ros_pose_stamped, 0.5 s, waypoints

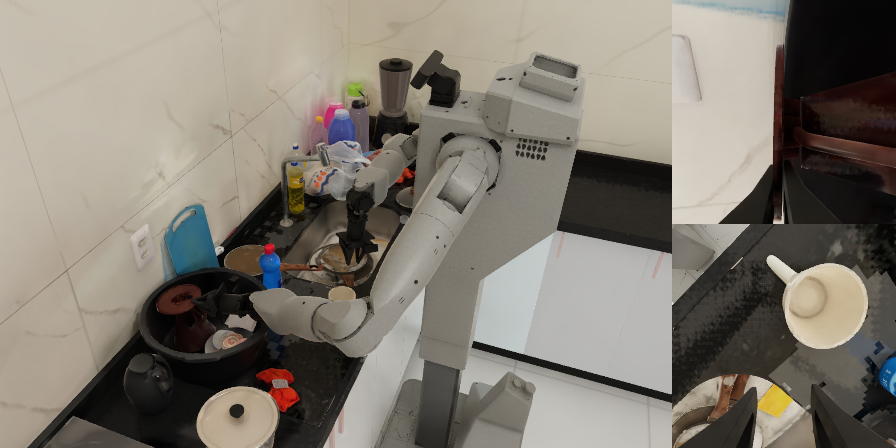R 310 94 360, 1 17 -98, 66 74 13, 34. L 667 427 346, 98 11 -15, -14 -3 -99, 5. Camera -195 1475 1504, 31 -76 -56, -93 -38 0
right_pose: {position: {x: 0.3098, y: 0.0935, z: 0.3596}, orientation: {x: -0.353, y: -0.932, z: -0.083, w: 0.028}}
right_gripper: {position: 0.0336}
left_pose: {position: {x: 0.6673, y: 0.4269, z: 0.3462}, orientation: {x: -0.567, y: 0.502, z: -0.439, w: 0.483}}
left_gripper: {position: 0.0052}

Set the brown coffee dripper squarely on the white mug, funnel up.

right_pose: {position: {x: 0.3162, y: -0.0050, z: 0.4349}, orientation: {x: -0.409, y: -0.892, z: -0.172, w: 0.091}}
right_gripper: {position: 0.0339}
left_pose: {position: {x: 0.6314, y: 0.4115, z: 0.4344}, orientation: {x: -0.535, y: 0.457, z: -0.483, w: 0.521}}
left_gripper: {position: 0.0000}
